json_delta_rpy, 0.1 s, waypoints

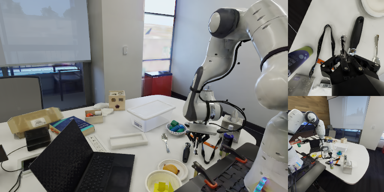R 409 -200 36, 2 -1 -100, 77 64 1, 11. Camera -93 583 650, 74 -57 -34, -60 -80 4

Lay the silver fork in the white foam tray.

{"arm": {"position": {"x": 10.0, "y": 30.0, "z": 50.0}, "rotation": {"roll": 0.4, "pitch": 1.4, "yaw": 0.1}, "grip": 0.01}}
